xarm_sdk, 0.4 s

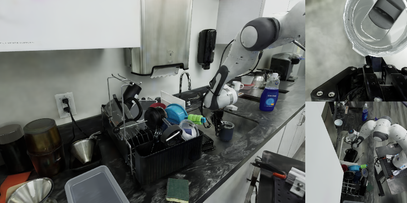R 432 -442 72, -12 -13 -98, -75 66 0, 15. Camera 244 552 622, 55 -76 -35, -81 -58 -1
arm.set_servo_cartesian([432.0, -441.9, 72.1, 180.0, -10.0, -131.4])
arm.set_gripper_position(146)

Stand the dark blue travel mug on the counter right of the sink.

arm.set_servo_cartesian([428.0, -448.7, 128.9, 179.9, -10.1, -131.5])
arm.set_gripper_position(0)
